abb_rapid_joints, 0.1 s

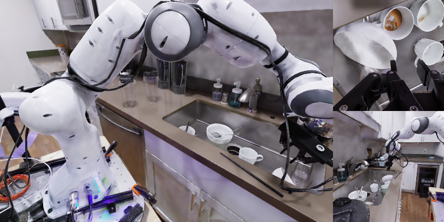R joints -36 46 -4 -78 23 120 -39, 601 -403 46, 14 26 -96, 16 95 28, 36. Camera -25 -493 480, 53 71 -47, 80 -60 -1
MoveAbsJ [-35.9,45.8,-3.9,-78.1,22.9,119.6,-39.2], vmax, fine, tool0;
g_MoveTo 36.3;

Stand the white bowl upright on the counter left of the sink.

MoveAbsJ [-36.1,51.7,-4.1,-69.5,25.2,116.1,-30.9], vmax, fine, tool0;
g_MoveTo 36.0;
